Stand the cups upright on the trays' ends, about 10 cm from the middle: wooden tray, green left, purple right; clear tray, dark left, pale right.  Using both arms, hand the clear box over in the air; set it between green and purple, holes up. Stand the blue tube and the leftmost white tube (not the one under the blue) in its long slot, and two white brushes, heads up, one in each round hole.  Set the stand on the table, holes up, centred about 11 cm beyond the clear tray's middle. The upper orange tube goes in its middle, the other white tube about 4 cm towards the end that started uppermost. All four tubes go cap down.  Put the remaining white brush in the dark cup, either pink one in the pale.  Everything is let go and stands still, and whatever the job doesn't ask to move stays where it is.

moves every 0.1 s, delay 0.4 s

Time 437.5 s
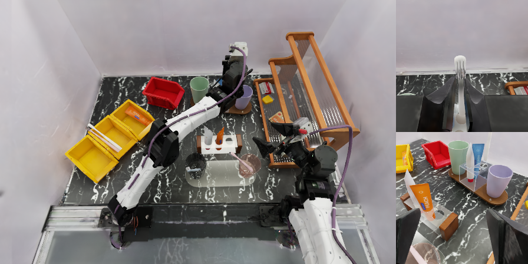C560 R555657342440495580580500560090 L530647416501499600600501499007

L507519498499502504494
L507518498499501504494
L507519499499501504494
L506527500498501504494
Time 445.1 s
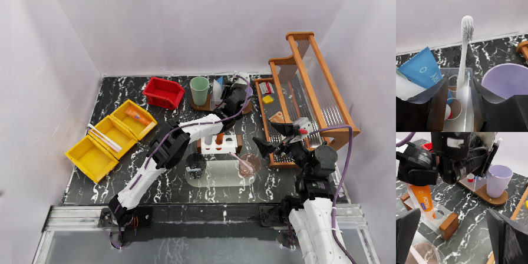C560 R555657342440495580580500560090 L534669409504504600599512495027

L449463481492489496500
L444475481491488495500
L453487487492489496500
L451496489491488497500
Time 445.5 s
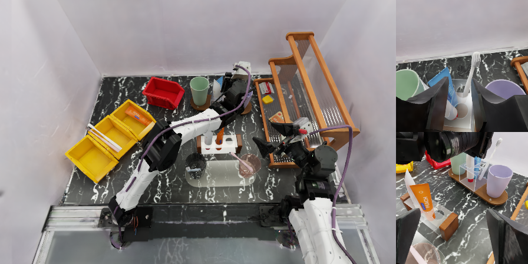C560 R555657342440495580580500560090 L530658406501506600599511498027

L451499487491488496500
L446501483490487496500
L453493485493489495500
L451490485494488494500
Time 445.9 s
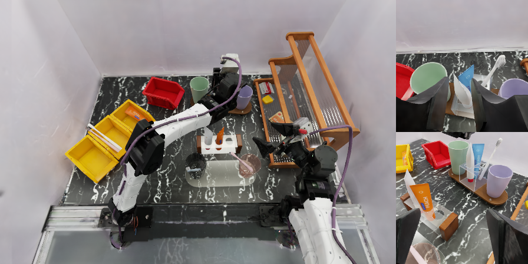C560 R555657342440495580580500560090 L518652402493513599600505506027

L450492485494488494500
L445498483492487495500
L452497485493489497500
L452497484493489496500
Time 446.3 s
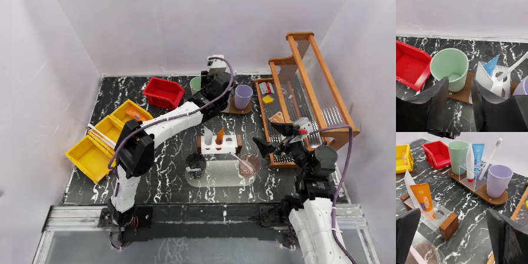C560 R555657342440495580580500560090 L506655399485522596599502514027

L451499483493489496500
L447502481491488496500
L455500484493490496500
L456500483492490496488
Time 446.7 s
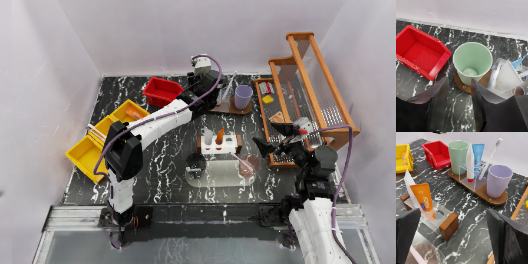C560 R555657342440495580580500560090 L494656396478530593597499524027

L455503481491490496488
L451505479490490495491
L457502481492491496500
L456502480492491496500
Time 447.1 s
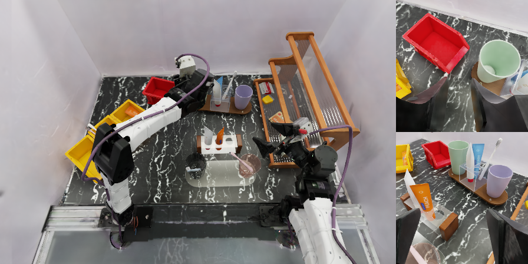C560 R555657342440495580580500560090 L481658393470537588594497534025

L457502480492491496500
L452505478490490496500
L458503481491492497500
L458503480491492496500
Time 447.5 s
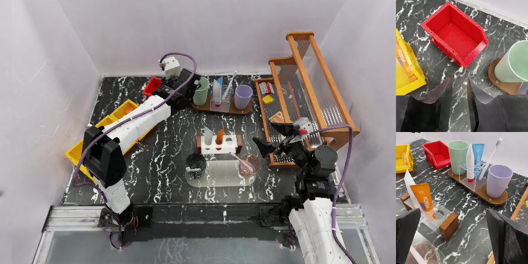C560 R555657342440495580580500560090 L468660389463545581590495544016

L458504479491492496500
L453506477490491495500
L460503480492492496500
L461503479491492496500
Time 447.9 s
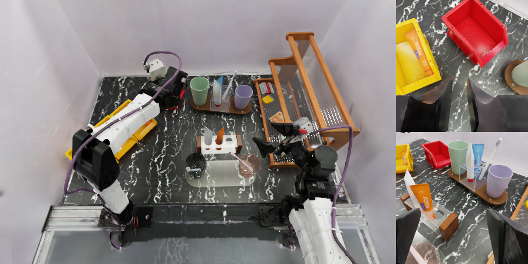C560 R555657342440495580580500560090 L457662386459552575586494551016

L461504478491492496500
L456507476489491496500
L460505478491492497500
L462504478491493496500
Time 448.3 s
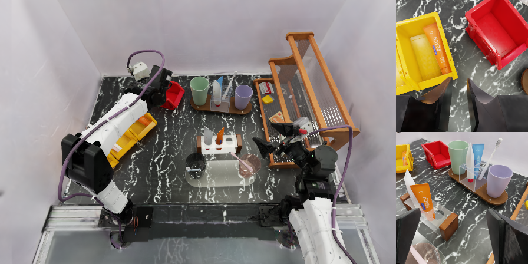C560 R555657342440495580580500560090 L445664383455559567580494559016

L463505477491493496500
L457507476489492495500
L463505478490493497500
L464505477490494497500
